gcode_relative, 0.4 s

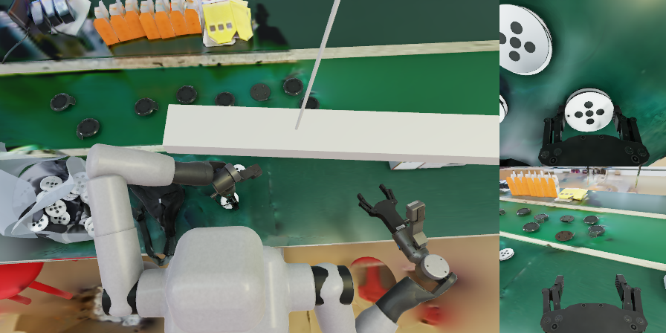R 256 -443 214, 91 34 -25, 35 -94 -1, 72. L 302 11 16, 0 0 -100, -84 -54 0, 62. Camera 25 -50 1111, 35 -2 -94, -4 -100 0

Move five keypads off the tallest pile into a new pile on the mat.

T2 G91 G1 X0.4 Y-0.1 Z-2.0 A0.0 B0.2 C0.0 S72.4
